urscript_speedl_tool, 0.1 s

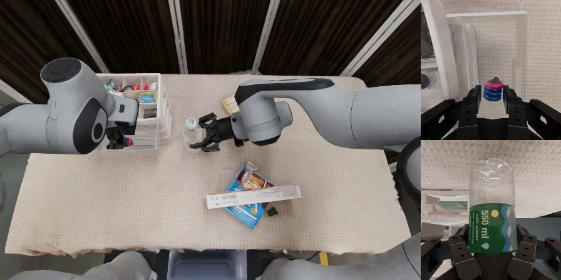R -62 743 305, -91 42 -7, 8 0 -100, 58. L -271 659 270, 0 100 0, -2 0 -100, 31. Camera 841, 0 93 37, 100 0 0

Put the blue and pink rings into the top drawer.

speedl(in_tool([0.000, 0.000, 0.000, 0.00, 0.00, 0.00]), a=5) # right
rq_move(200) # right
speedl(in_tool([0.001, -0.001, -0.006, 0.00, 0.00, 0.00]), a=5) # left
rq_move(164) # left
